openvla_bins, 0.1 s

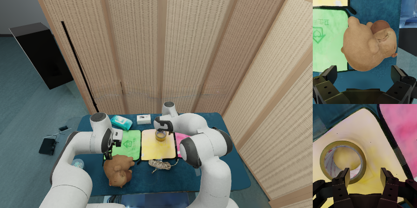R 81 231 1233, -1 70 71, 88 34 -32, 50. L -270 288 907, -2 70 71, 4 71 -70, 85. Camera 1159, 2 -69 -72

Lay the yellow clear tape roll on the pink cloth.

128 135 136 128 128 128 150 128 128 128 128 128 128 255
